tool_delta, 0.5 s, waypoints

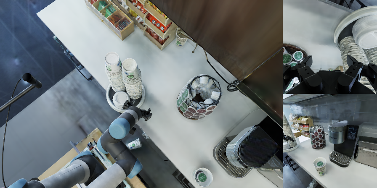R -10 1093 258, 31 79 52, -87 1 49, 85. Camera 1240, -1 96 28, 100 1 0

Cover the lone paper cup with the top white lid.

R538622477482492481501
